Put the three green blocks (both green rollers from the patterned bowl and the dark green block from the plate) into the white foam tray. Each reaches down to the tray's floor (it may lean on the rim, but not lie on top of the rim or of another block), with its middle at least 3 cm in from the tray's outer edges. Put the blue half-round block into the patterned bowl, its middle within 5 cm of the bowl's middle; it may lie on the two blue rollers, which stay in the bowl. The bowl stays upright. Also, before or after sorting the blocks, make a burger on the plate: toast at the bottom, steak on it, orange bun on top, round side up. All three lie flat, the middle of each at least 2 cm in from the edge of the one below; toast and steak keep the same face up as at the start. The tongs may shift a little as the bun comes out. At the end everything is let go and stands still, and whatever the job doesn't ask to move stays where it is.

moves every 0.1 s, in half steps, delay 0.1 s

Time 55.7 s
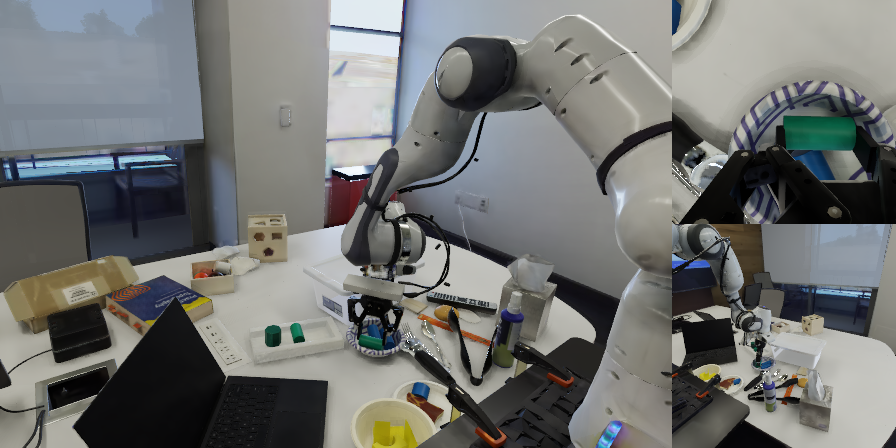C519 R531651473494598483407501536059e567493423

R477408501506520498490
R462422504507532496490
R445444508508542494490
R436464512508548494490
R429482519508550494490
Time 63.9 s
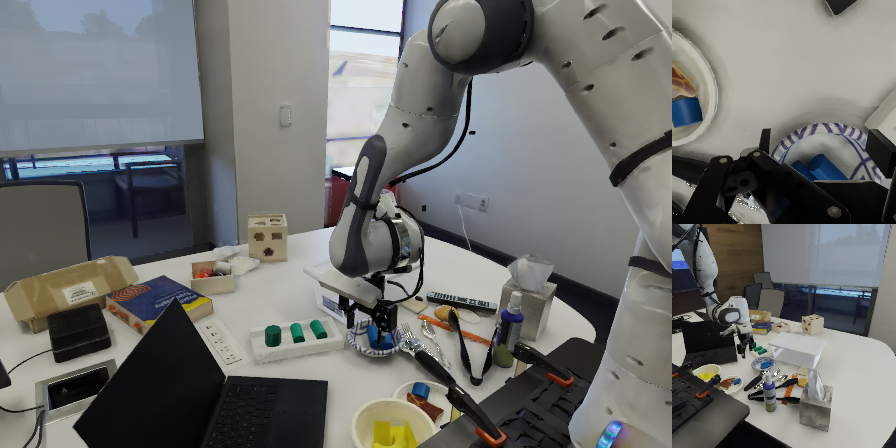C519 R527640457500600501422500562081e557480404

R557486437501464504500
R555486438501462504506
R553486440501462504506
R553488442501462504505
R550488442501464504500
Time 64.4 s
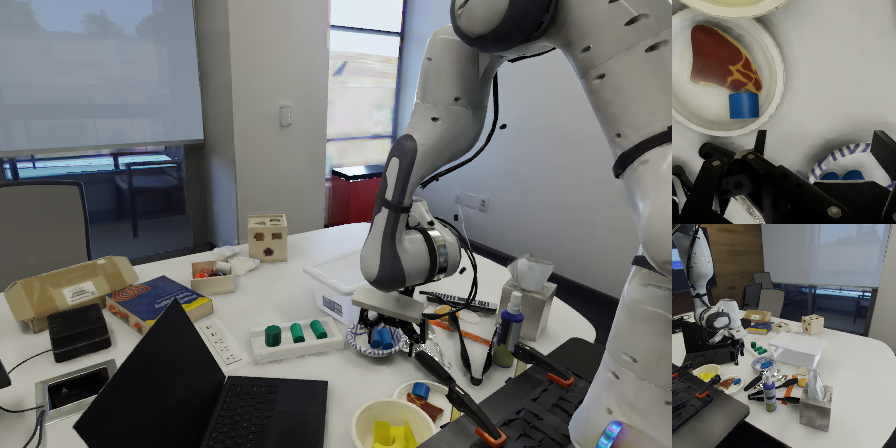C519 R540639444499600501410499543087e564474405

R550492442501464504500
R548496443501464504500
R543504446501464504500
R535510455499468506500
R524512467499474506500
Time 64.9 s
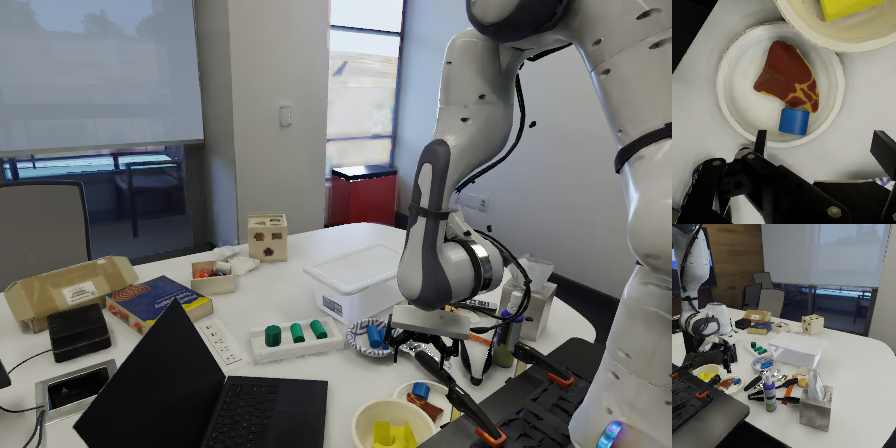C519 R553640432499600501402499522087e569472407

R510522479499480506500
R500528490499484506500
R492534496499486506500
R487536499499488506500
R487536502499490506500
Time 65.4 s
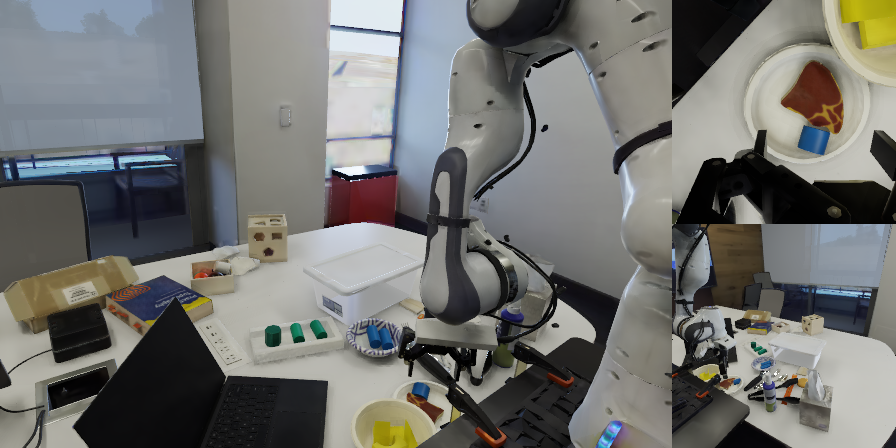C519 R558642426499600500401499510087e571474410

R485532506499492506500
R481532508499494506500
R479532512499498506500
R476532514
R475530517
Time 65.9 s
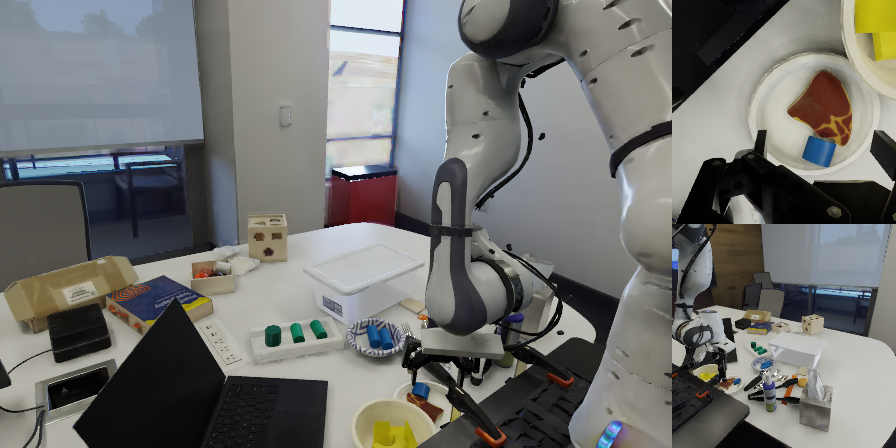C519 R560645424499600500400499507087e569477413

R474526518
R472522519499500506500
R472518519499498506500
R474518518499498506500
R478516515
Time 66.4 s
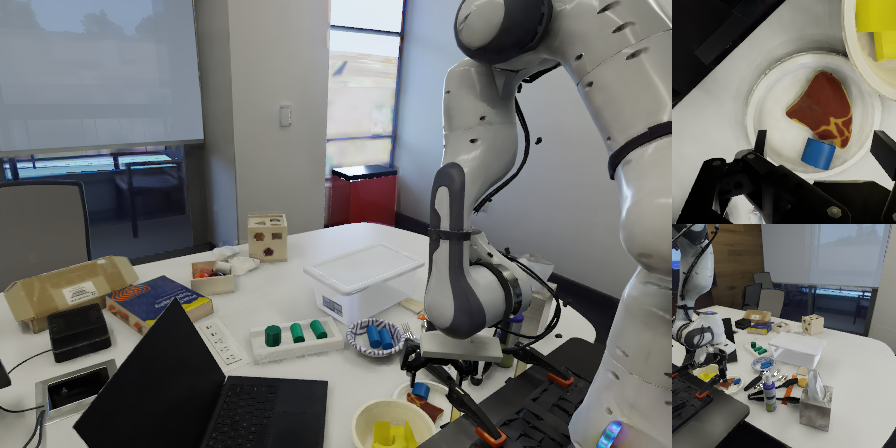C519 R559646425498600500400498506087e569479414

R487514509
R492508503
R496502498
R498498497
R499496496
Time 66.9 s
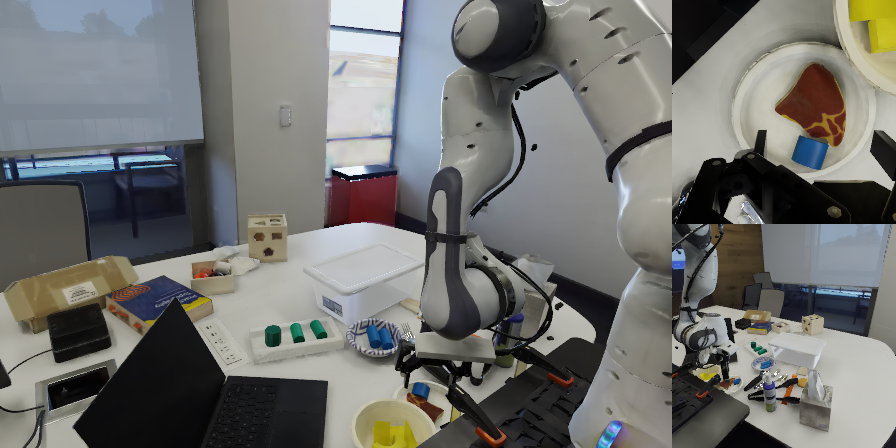C519 R556649426497600500400497505087e569482417

R501494497
R502494499
R502494499
R502494499
R502494499
R502494499
R502494499
R502496499
R503496498
R502496496
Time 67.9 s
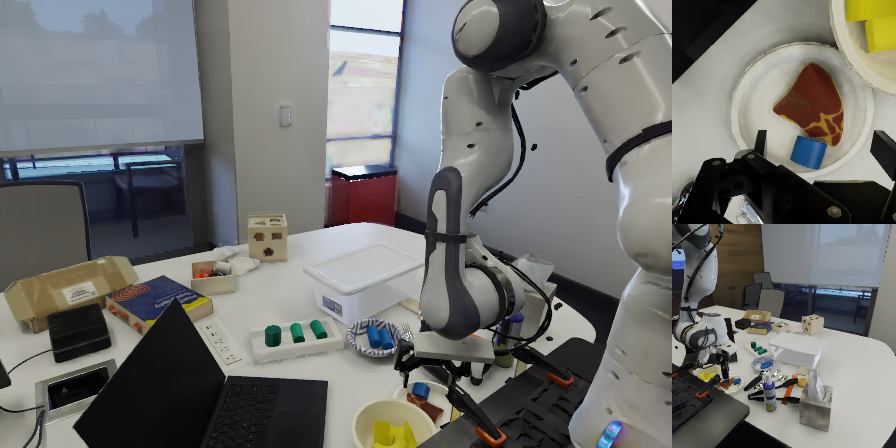C519 R556649426496600500400496506087e569481416

R502498496
hold
hold
hold
hold
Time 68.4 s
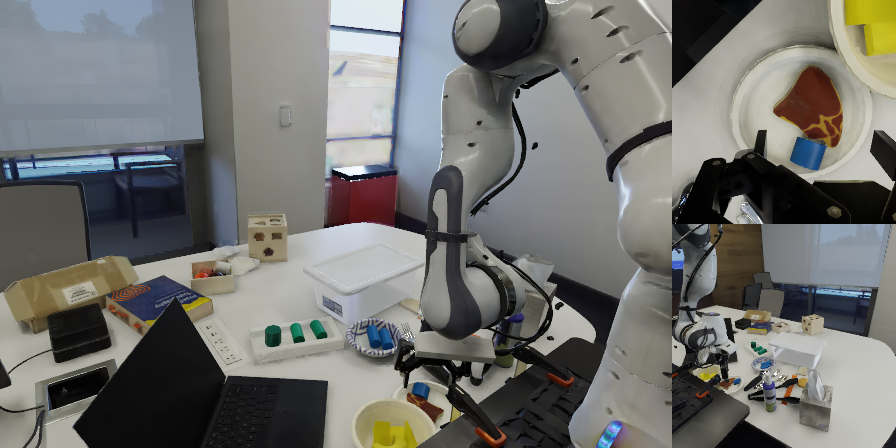C519 R556648426497600500400497506087e569481416

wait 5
R499506503
R499512503501502502500
R498526501
R498538501501502504500
R498548501
R496554505
R495554506503500505500
R493552507503500505500
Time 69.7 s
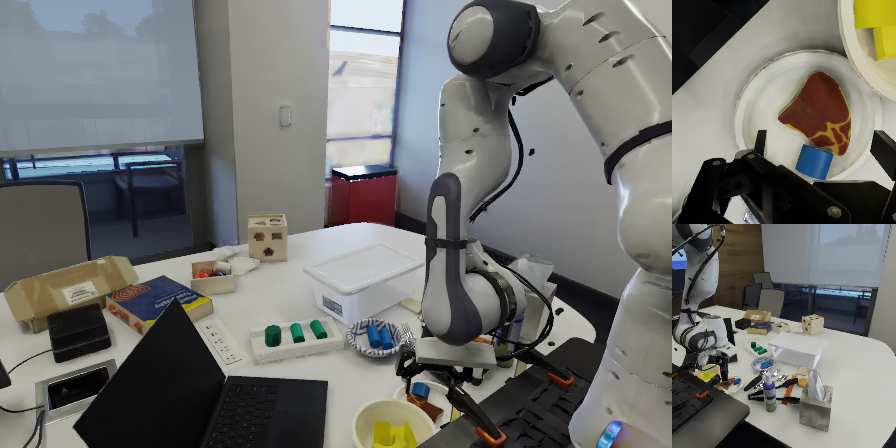C519 R557651425497600499400497506087e568484418

R491546508503500505500
R491542508
R491540508
R493538507
R493534507
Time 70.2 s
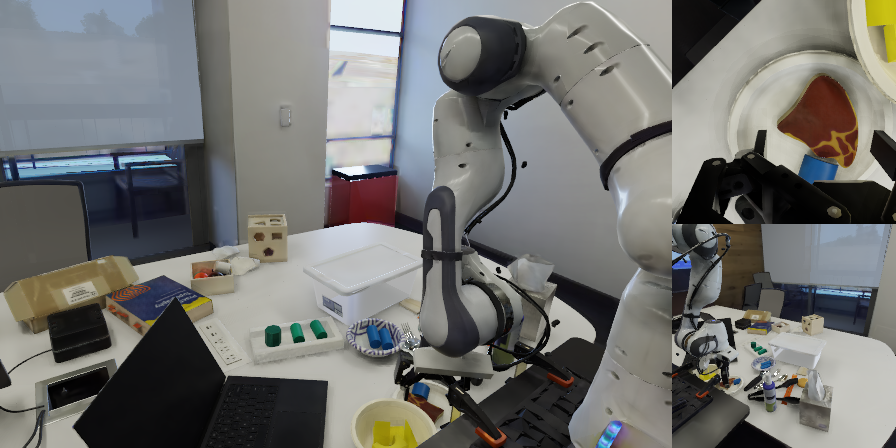C519 R557656425497600499400497506087e566490420

R495532506
R495526506
R495522506
R495518506
R496518505
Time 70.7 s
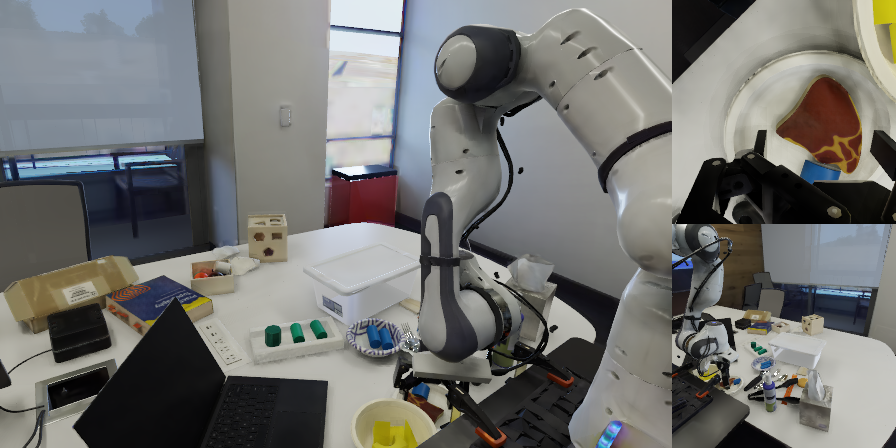C519 R557659425497600499400497506087e566492422

R496516505
R498516504
R499514503
R498508501
hold
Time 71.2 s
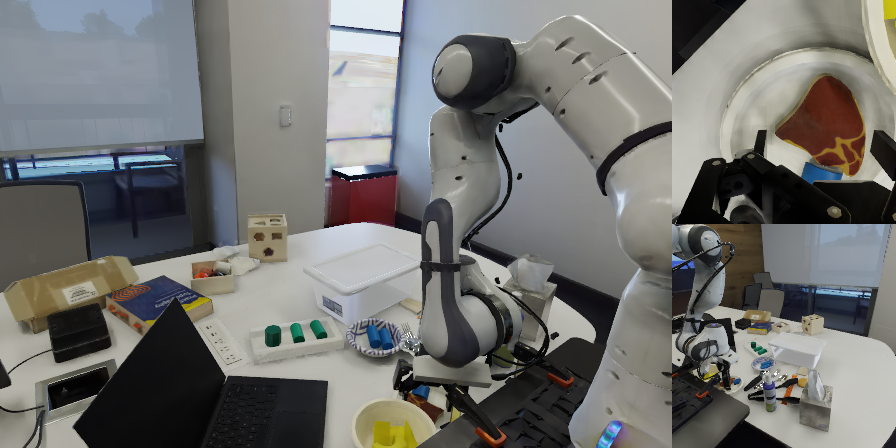C519 R557661426496600500400496507087e565495423

R496498501
R496494498
R499494498
R502494499
R503494501
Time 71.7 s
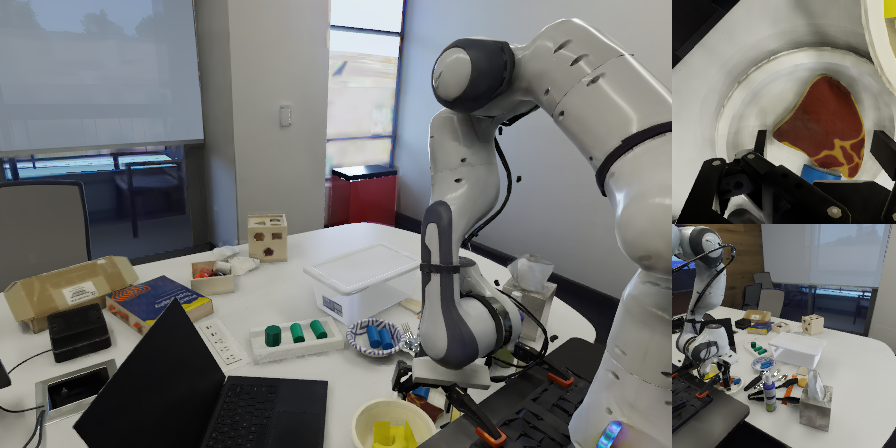C519 R556661426495600500400495506087e566496424

R503494501
R502494499
R502494499
R502494499
R502494499
R503496498
R502496496
